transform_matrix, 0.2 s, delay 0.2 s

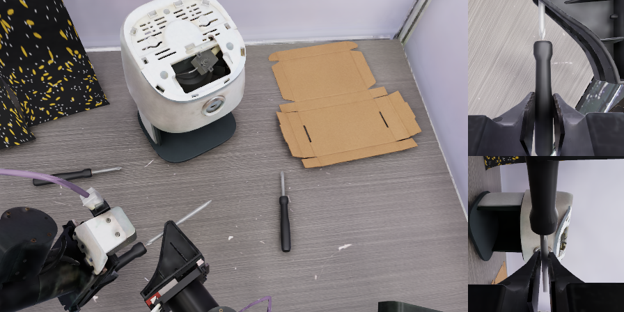R 220 53 205, 79 62 -1, 0 2 100, 6. L 165 135 212, 42 -60 -68, -82 -58 0, 19. Camera -2 2 866, 47 -7 -88, -3 -100 7
right matrix: -0.617 -0.004 0.787 0.220 0.786 0.021 0.617 0.053 -0.020 1.000 -0.010 0.205; gripper: 0.006
left matrix: 0.395 -0.817 0.420 0.165 -0.554 -0.576 -0.601 0.135 0.733 0.005 -0.680 0.212; gripper: 0.019

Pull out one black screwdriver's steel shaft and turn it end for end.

right matrix: -0.620 0.002 0.784 0.215 0.784 0.021 0.620 0.060 -0.015 1.000 -0.015 0.204; gripper: 0.000
left matrix: 0.395 -0.817 0.420 0.165 -0.554 -0.577 -0.600 0.135 0.732 0.005 -0.681 0.212; gripper: 0.000
